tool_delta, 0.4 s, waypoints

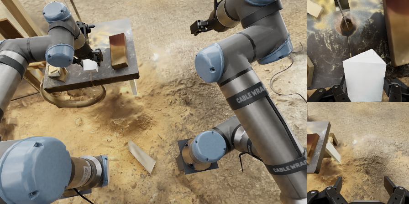R 192 530 510, -10 88 46, 98 1 18, 87. L -289 729 501, 4 100 6, 100 -5 7, 71. Camera 1455, 0 92 40, 100 0 0

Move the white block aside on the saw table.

L499497501499500501460
